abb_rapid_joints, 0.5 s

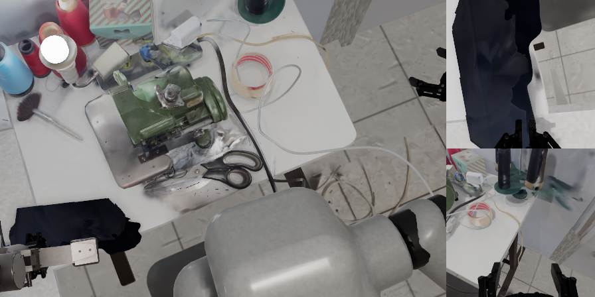R joints -54 30 80 -128 32 41 67, 261 -439 247, 76 30 -58, 39 -92 3, 70. L joints 69 73 -44 -126 15 7 -62, 260 358 30, 15 -12 -98, -95 25 -17, 9. Camera 7 76 1333, 23 -10 -97, -39 -92 0
T_ROB_R: MoveAbsJ [-54.2,30.3,80.1,-127.8,32.4,40.5,67.1], vmax, fine, tool0;
T_ROB_R: g_MoveTo 70.2;
T_ROB_L: MoveAbsJ [68.6,73.4,-43.7,-125.9,14.7,6.6,-62.2], vmax, fine, tool0;
T_ROB_L: g_MoveTo 9.2;

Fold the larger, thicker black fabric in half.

T_ROB_L: MoveAbsJ [68.5,73.6,-43.8,-125.7,14.5,6.7,-61.8], vmax, fine, tool0;
T_ROB_L: g_MoveTo 21.1;
